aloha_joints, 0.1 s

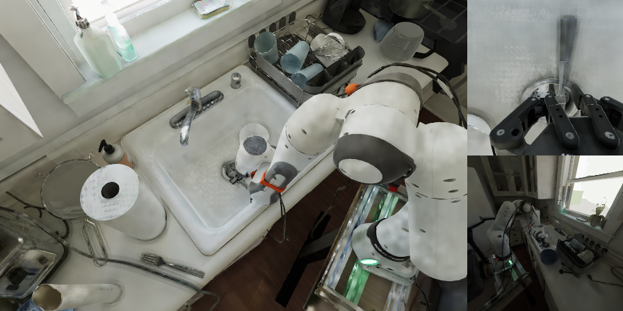R joints 5 36 -4 -133 -3 177 20, 526 10 -160, 14 -4 -99, 24 97 -1, 27. Camera 335 373 835, 24 -39 -89, -84 -55 1
[0.092, 0.629, -0.063, -2.326, -0.050, 3.096, 0.346, 0.32]

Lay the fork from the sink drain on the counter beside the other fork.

[0.078, 0.702, -0.052, -2.272, -0.048, 3.130, 0.341, 0.32]
